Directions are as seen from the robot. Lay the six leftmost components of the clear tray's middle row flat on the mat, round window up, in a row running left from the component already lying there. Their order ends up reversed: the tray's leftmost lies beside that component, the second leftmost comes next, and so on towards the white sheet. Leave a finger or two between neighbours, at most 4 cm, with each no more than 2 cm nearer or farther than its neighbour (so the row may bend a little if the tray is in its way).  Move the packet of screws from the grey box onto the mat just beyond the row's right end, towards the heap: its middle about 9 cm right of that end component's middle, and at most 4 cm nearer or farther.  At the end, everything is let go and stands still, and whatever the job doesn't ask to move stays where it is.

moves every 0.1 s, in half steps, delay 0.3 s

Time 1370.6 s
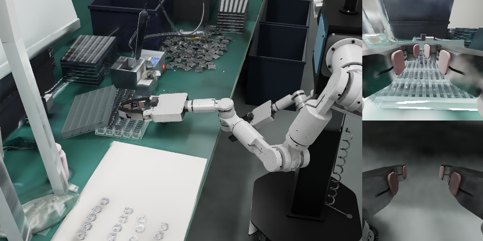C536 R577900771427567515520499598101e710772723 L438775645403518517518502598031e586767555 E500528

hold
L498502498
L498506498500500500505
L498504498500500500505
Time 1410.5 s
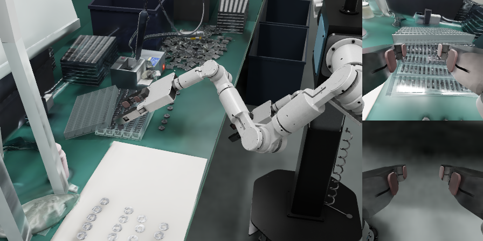C536 R576900771427567515520499598101e710772723 L438776642418556514514495599101e566749561 E500528

L506498499
L504498501
hold
L498500498
L496502501
hold
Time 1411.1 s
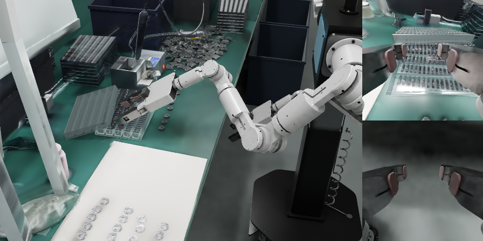C536 R576900771427567515520499598101e710772723 L438776642418556515514495599101e566749561 E500528

hold
hold
L502498500
L504496497
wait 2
L498502500
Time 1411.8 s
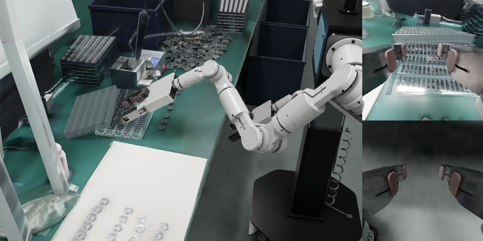C536 R576900771427567515520499598101e710772723 L438776642418556514514496599101e566749561 E500528

L496504501
hold
hold
hold
hold
